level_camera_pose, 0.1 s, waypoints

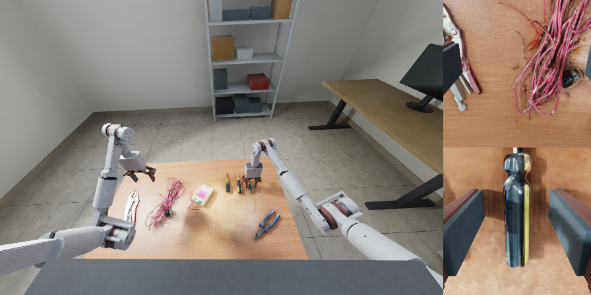R 148 798 485, 1 100 0, 100 -1 3, 45. L -396 627 417, 0 100 1, 100 0 0, 78. Base. Camera 816, -2 70 71, 100 3 0
R537699371501600500600499503045 L401657354500600501600500500078 B500500500

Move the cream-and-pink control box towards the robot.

R537695371501600500600499504046
